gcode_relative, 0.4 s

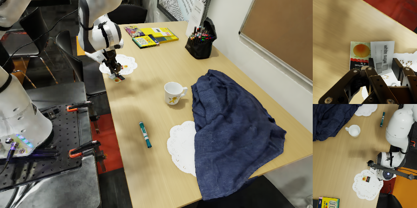R 367 377 24, 13 -2 -99, -46 89 -8, 37. Camera 252 -468 650, 30 62 -72, 93 -36 8

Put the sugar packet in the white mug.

G91 G1 X27.8 Y-49.9 Z5.2 A-0.6 B2.2 C0.2 S25.9
